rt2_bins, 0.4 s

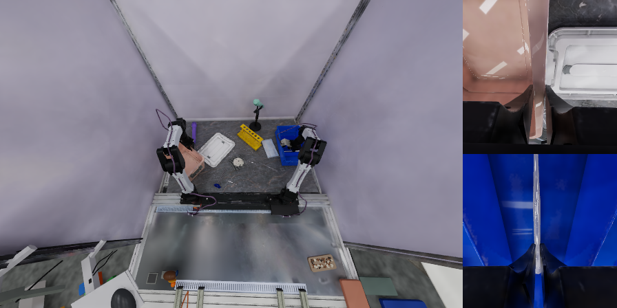R 386 -450 22, -1 21 -98, 100 2 0, 6. L 342 350 135, 5 7 -100, 78 -62 -1, 14. Camera -164 12 955, 49 4 -87, 1 -100 -4

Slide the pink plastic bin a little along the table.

0 128 128 128 128 129 128 198 126 128 127 129 129 128 158
